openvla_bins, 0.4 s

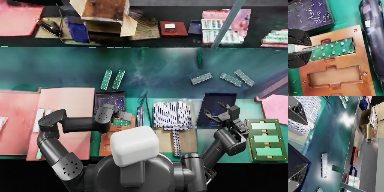R 406 57 1149, -32 -51 80, 92 -36 14, 92. L -208 156 1281, -6 33 94, -26 91 -33, 11. Camera 1337, -1 -35 -94

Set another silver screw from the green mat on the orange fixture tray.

128 128 128 128 128 128 255 81 160 117 127 115 56 37
